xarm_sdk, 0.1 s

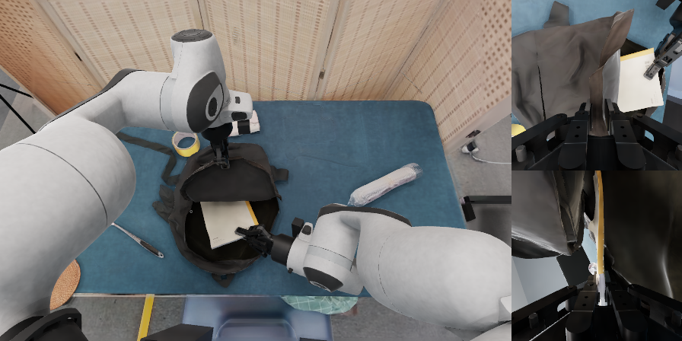R 367 65 105, 30 91 -30, -40 -17 -90, 5. L 525 123 243, -22 -9 -97, -96 -16 24, 15. Camera 216 2 888, 41 5 -91, 10 -99 -1
right.set_servo_cartesian([367.3, 65.4, 104.7, -108.6, 18.2, -24.1])
right.set_gripper_position(46)
left.set_servo_cartesian([524.9, 122.8, 243.1, 166.4, -2.8, -79.7])
left.set_gripper_position(147)

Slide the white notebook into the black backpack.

right.set_servo_cartesian([378.4, 71.9, 99.6, -108.4, 17.7, -25.5])
right.set_gripper_position(3)
left.set_servo_cartesian([524.7, 122.6, 243.2, 166.3, -2.8, -79.7])
left.set_gripper_position(0)
